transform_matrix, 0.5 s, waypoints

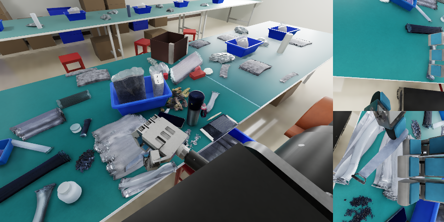R 405 -114 152, 21 12 -97, -96 23 -17, 0, tips -98 -75 129, -85 -90 120, -50 -87 90, -26 -102 86. L 289 569 192, 29 18 -94, 68 -73 7, 101, tips -103 47 144, -132 166 143, -104 184 141, -72 195 139. Base. Head -32 44. Camera 119 -31 649, 61 -38 -69, -53 -85 1
right matrix: -0.205 -0.957 0.206 0.405 -0.964 0.234 0.124 -0.114 -0.167 -0.173 -0.971 0.152; gripper: 0.000; thumb: -0.098 -0.075 0.129; index: -0.085 -0.090 0.120; middle: -0.050 -0.087 0.090; ring: -0.026 -0.102 0.086
left matrix: 0.668 0.683 0.295 0.289 0.663 -0.726 0.182 0.569 0.338 0.074 -0.938 0.192; gripper: 0.101; thumb: -0.103 0.047 0.144; index: -0.132 0.166 0.143; middle: -0.104 0.184 0.141; ring: -0.072 0.195 0.139
base: 0.000 0.000 0.000
head: -0.558 0.769

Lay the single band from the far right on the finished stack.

right matrix: -0.097 -0.978 0.183 0.398 -0.988 0.117 0.101 -0.086 -0.120 -0.171 -0.978 0.142; thumb: -0.098 -0.074 0.129; index: -0.086 -0.091 0.121; middle: -0.050 -0.086 0.089; ring: -0.026 -0.102 0.085
left matrix: 0.668 0.683 0.295 0.289 0.663 -0.727 0.181 0.569 0.338 0.075 -0.938 0.192; gripper: 0.102; thumb: -0.102 0.047 0.144; index: -0.131 0.166 0.143
head: -0.555 0.768
